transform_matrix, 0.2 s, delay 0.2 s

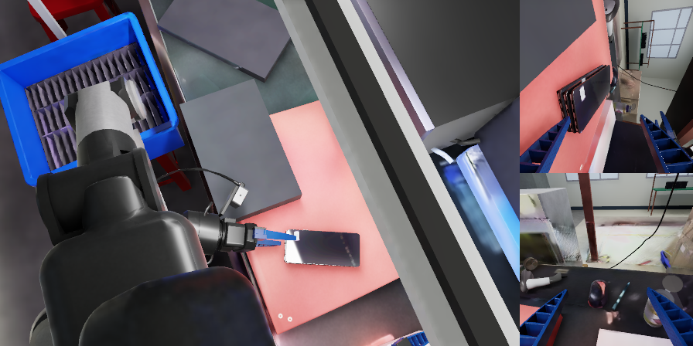R 437 -213 245, 95 15 -29, 15 -99 -1, 102. L 236 114 126, 87 -39 -30, 28 -12 95, 90. Camera 137 -8 1158, 10 27 -96, 94 -35 0
right matrix: 0.285 0.150 0.947 0.437 0.029 -0.989 0.148 -0.213 0.958 -0.015 -0.286 0.245; gripper: 0.102
left matrix: 0.405 0.275 0.872 0.236 0.914 -0.120 -0.387 0.114 -0.002 0.954 -0.300 0.126; gripper: 0.090

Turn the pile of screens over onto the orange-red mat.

left matrix: 0.404 0.281 0.871 0.211 0.915 -0.116 -0.386 0.126 -0.007 0.953 -0.304 0.195
